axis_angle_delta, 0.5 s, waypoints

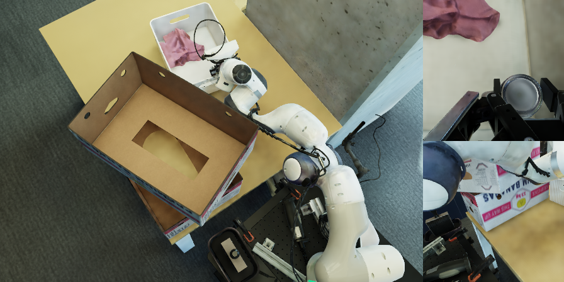R 912 -218 125, 59 -22 -78, -26 -96 7, 50. Camera 241 366 1509, 28 -22 -93, -61 -79 1

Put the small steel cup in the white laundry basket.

position: 0.3 0.0 -0.2; rotation: -0.27 -0.96 -0.08 1.3; gripper: 7.4
